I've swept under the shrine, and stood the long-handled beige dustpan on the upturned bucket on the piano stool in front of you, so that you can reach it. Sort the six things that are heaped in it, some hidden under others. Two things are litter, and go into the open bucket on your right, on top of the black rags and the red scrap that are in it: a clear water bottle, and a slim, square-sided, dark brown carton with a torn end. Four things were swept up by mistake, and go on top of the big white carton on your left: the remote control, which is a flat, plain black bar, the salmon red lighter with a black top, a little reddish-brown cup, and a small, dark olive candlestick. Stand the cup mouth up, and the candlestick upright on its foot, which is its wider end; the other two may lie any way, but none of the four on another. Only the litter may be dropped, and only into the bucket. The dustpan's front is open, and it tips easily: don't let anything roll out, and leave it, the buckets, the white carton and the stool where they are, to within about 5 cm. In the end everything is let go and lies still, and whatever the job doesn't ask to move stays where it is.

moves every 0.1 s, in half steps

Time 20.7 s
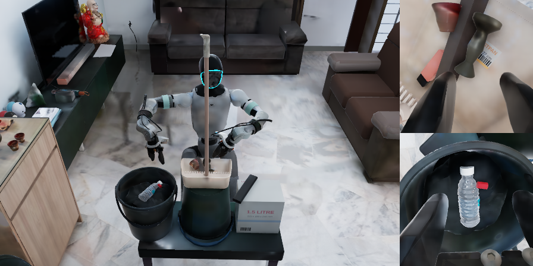C536 R451770564514599490580483442055e441713608 L522766571447584510577543548040e580727598

L464554514470562496500
L478550510474552498500
L492530504486528500500e480520496
L496512502496512502500
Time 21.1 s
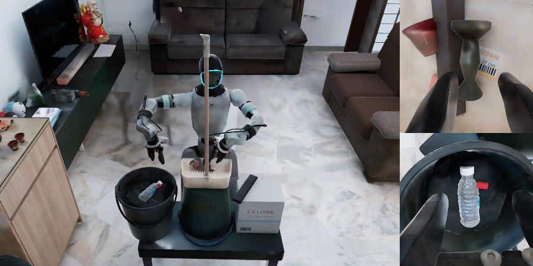C536 R451770564514599490580483442055e441713608 L518774573453588512588544518038e574730595

L496498498
L496496498
L494494500
L494494500
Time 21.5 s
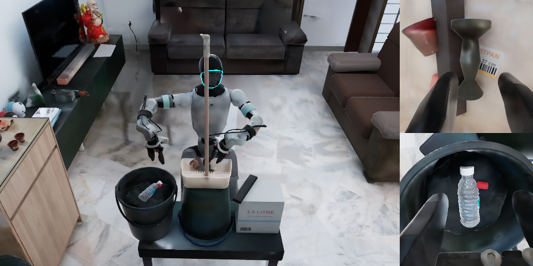C536 R451770564514599490580483442055e441713608 L518774572453587512588545517038e574731595

L496496500
L496498502
hold
hold
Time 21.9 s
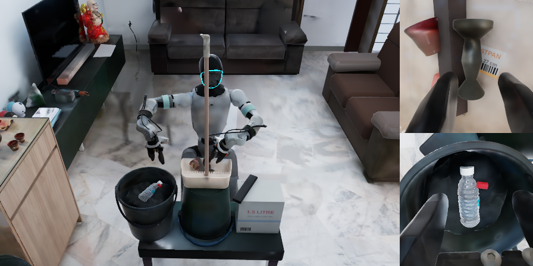C536 R451770564514599490580483442055e441713608 L518773572452587512587545518038e574731595

hold
hold
hold
L494510502
L488520504500498502500
